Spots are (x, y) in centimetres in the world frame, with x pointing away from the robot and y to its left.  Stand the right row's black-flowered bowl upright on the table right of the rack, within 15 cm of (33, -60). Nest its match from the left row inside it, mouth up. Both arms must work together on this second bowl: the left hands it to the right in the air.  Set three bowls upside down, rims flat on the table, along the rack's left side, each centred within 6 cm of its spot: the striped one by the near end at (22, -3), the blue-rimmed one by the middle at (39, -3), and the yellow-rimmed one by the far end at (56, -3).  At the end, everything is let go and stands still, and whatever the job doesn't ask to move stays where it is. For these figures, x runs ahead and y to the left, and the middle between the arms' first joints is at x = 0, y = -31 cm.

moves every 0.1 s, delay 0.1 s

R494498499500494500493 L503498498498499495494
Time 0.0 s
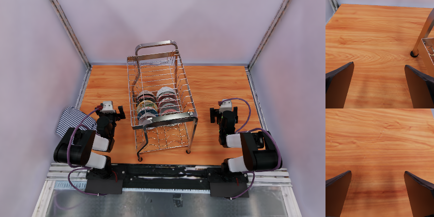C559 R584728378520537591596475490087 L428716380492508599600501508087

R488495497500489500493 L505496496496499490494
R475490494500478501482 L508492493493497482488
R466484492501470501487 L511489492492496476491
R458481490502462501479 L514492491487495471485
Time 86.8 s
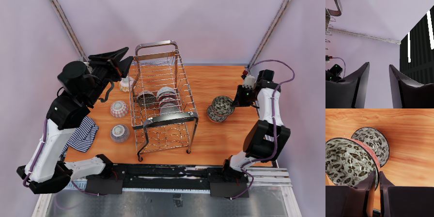C559 R590702376471585544596529506004 L471603363534501594478403509034

R495510481491497502496
R495510481491497503496
R494509481491498503496
R494508482491499503496
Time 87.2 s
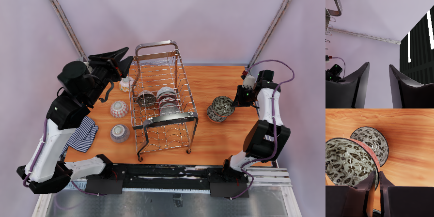C559 R590703375471586543596528507004 L471603363534501594478403509034

R494505485493499503496
R495502489495499502496
R496501493497500502496
R498500496
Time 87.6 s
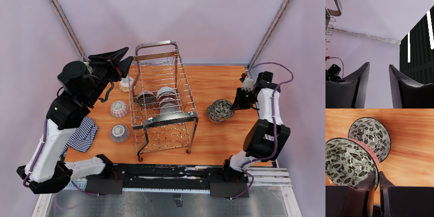C559 R589705372469587538595531507004 L471603363534501594478403509034

hold
hold
hold
hold
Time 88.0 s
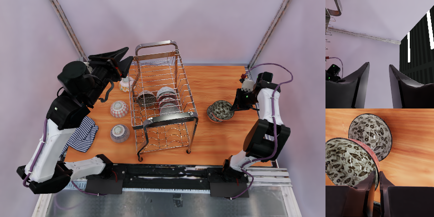C559 R589705371469588536595531506004 L471603363534501594478403509034

R499499502
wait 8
R498505511499499501496
R496510521497498502496
R496518528496498502496
R496520533497497502496
R498523526
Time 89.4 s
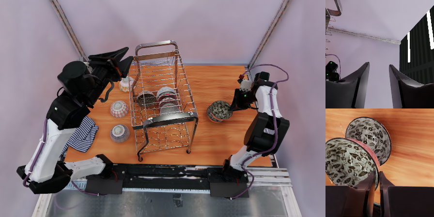C559 R589711374466589531594534505004 L471603363534501594478403509034

R500526519503499499496
R501525512504500499496
R499527506
R499523505
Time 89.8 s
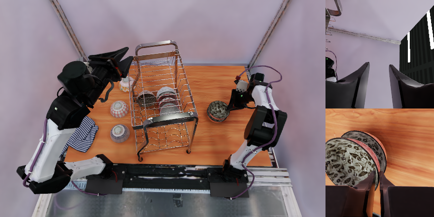C559 R589719378466589531594534505004 L471603363534501594478403509034

R499519506
R499511506
R498506504
R498503503
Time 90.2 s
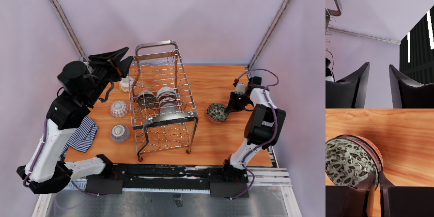C559 R589724379466588532594534505004 L471603363534501594478403509034

R498503501
R498503501
R498503501
R498503501
R499503500
R499503500
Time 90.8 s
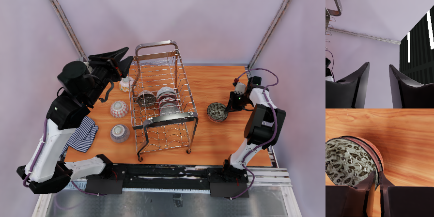C559 R588724380466588533594534506004 L471603363534501594478403509034

R500503499
R501503499
R501503499
R502503499
R501503499
R502502499
R501501499
R501501499
R501501499499500499514
R502501499499500499508
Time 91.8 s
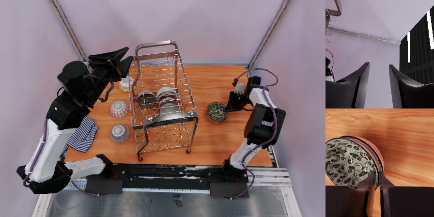C559 R588724380465588533593535506004 L471603363534501594478403509034

R502501499499500499507
R504501498
R504501498
R504501498
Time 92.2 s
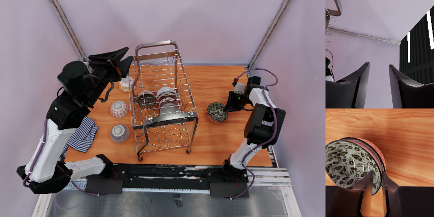C559 R587724380464587533593536506012 L471603363534501594478403509034

R503501498
R503501498
R503500498
R506489498499499498507
R508478497499499498507
R510464494500499498518
R510451493501499499513
R508442491503500500522
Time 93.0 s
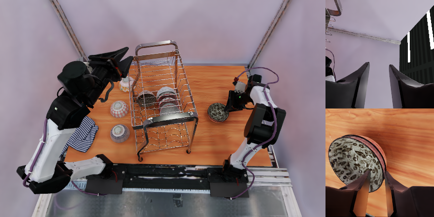C559 R589721379466589529594534506026 L471603363534501594478403509034

R506435488503500500513
R503440487504500500515
R500445486504499501507
R499460488504499501505
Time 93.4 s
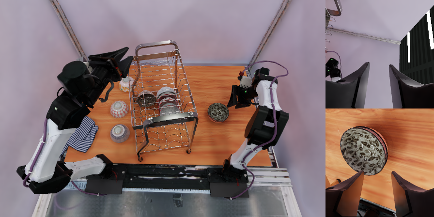C559 R591709378466590528594534505046 L471603363534501594478403509034

R498471491504499501500
R498478495505499501500
R498478498506500501500
R499478500507500500500
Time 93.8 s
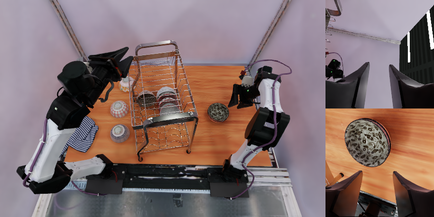C559 R591705375465590526594535505049 L471603363534501594478403509034

R499478501508500500500
R499479502508500500500
R499484503506500501500
R498492503503500502500
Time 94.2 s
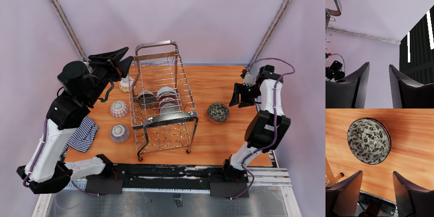C559 R592701375467589530594533506049 L471603363534501594478403509034

R497500502
R497504500
R498505500
R499505500
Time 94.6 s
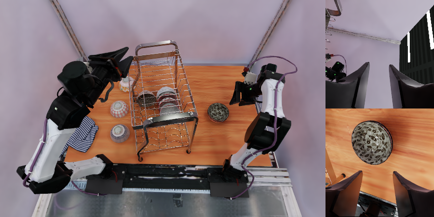C559 R591699375466588533594534507049 L471603363534501594478403509034

R500505500
R500505500
R500505500
R500505500
R500504499
R500503499
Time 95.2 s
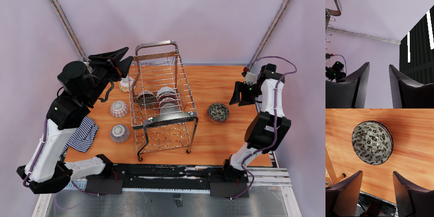C559 R591699376465588532594534507049 L471603363534501594478403509034

hold
hold
hold
hold
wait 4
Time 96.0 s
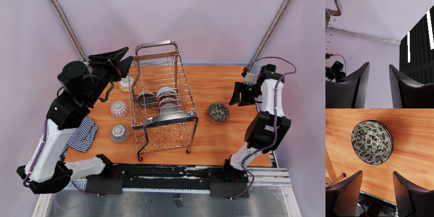C559 R591700375465588531594535507049 L471603363534501594478403509034

hold
hold
hold
hold
